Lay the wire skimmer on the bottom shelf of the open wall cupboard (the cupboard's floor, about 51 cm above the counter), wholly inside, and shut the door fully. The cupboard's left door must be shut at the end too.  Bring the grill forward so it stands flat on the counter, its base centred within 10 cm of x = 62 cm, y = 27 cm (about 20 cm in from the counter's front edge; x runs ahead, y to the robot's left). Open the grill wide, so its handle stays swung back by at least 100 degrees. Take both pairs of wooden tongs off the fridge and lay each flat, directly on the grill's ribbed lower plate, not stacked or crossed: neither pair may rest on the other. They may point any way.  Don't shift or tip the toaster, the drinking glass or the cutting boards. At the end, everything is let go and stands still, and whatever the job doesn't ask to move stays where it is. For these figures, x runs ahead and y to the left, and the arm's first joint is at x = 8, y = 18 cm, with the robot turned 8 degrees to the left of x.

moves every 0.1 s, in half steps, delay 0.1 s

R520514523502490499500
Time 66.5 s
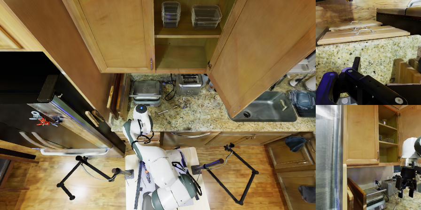C562 R456782348479598502402479507084e518701239

R540526546501482497500
R576548583502468496491
R603566614501456495491
R620580631501450495488
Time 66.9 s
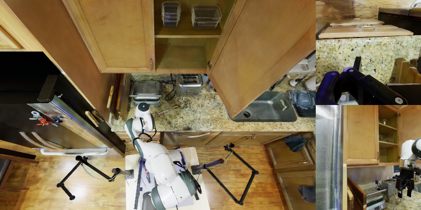C562 R466788358480598501402481492074e517697248

R623584641500446493495
R622582647500444493491
R620578648501444490495
R617576645501440490491
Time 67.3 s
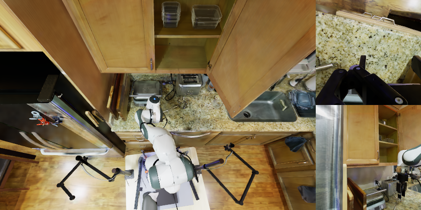C562 R484800376483599498407483467064e514690268

R614576640503434489500
R601574626505422488494
R592574615505414488500
R580570602505404485500
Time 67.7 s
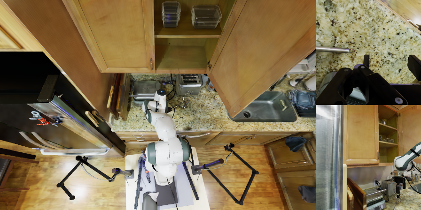C562 R496809391488599495422488439057e511689287

R575568593505400485500
R572566588508396486500
R573564585508394486500
R574564584508394486495
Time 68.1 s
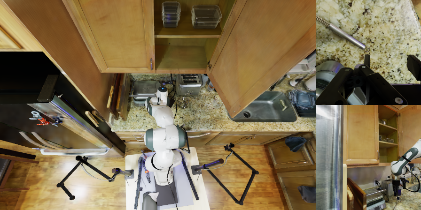C562 R506820402497600495461494408057e508691304

R574564584508394486495
R574564584508394486494
R574564584508392486500
R561572569506414490500
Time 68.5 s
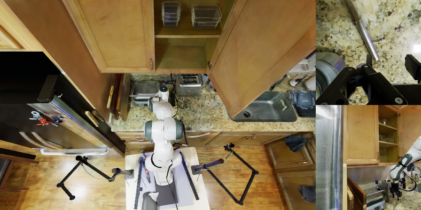C562 R515829412505600500512499401050e507695316

R546580555504436491500
R527560538503462494500
R513536527502478496500
R506510522502486499500
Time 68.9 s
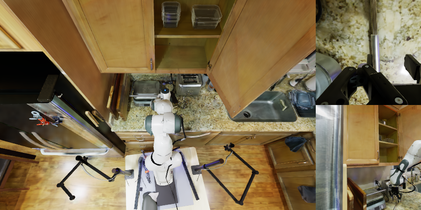C562 R520840417508600502536499407050e507700325

R504494519502490499500
R506490515504494500500
R506492510
R507494508
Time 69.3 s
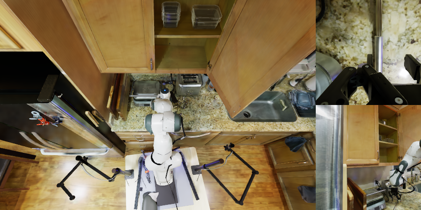C562 R520840418508600503538500407050e507701326

R505496504
R501496502
hold
hold
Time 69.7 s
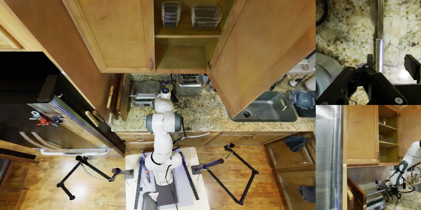C562 R521840419508600504539500408050e507701326

hold
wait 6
R503520501497498506500
R507542505493494511500
R509572508492494514490
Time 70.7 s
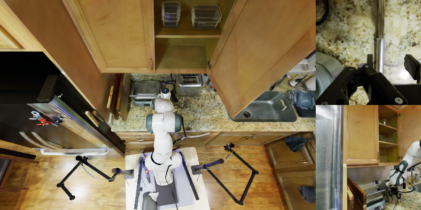C562 R521840419507600503540500408050e508702327

R508598514491496517490
R503602517494498513491
R498594520496498509500
R493578520
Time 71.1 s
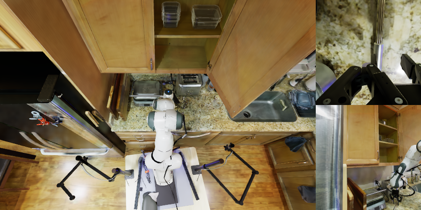C562 R523852418502600500542499409038e510706334

R490560519
R492540518
R494528517
R495518515
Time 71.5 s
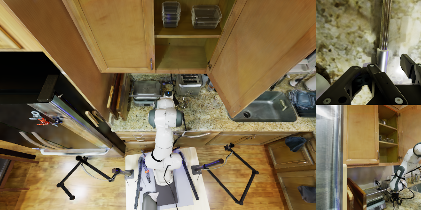C562 R523857419502600499543499410038e511709337

R494516513
R495516512
R494516510
R496516509
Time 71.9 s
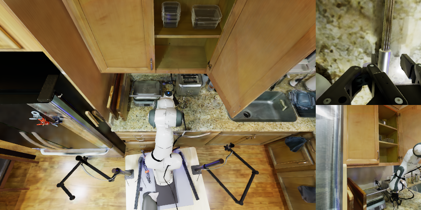C562 R522858420500600500542500409038e511711338

R497512506
R499508505
R499502503500500500462
R500498500502500499462
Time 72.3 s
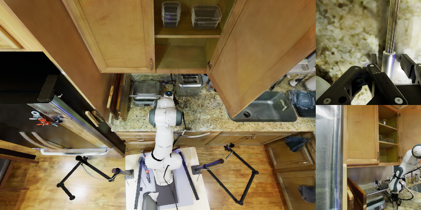C562 R522859421500600500542500409030e511712340

R501496497502500499465
R501496497500500500475
R500496496500500500482
R500496496500500500482
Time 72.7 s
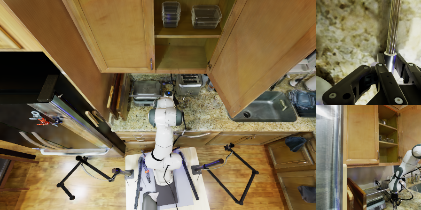C562 R522859421500600500542500409018e511711338

R500496496500500500482
R500496496
R500496496
R500496496
R500496496
R499472487
R500446477
R500422468
R501406462
R502398455
R505398453
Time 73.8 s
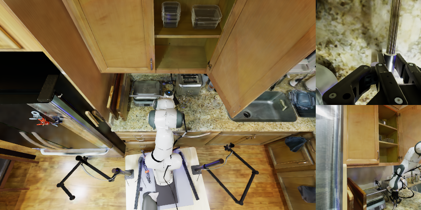C562 R521849419499600501542502409018e511706332

R506426459
R510454469
R510478478495500496490
R512492484495500496490
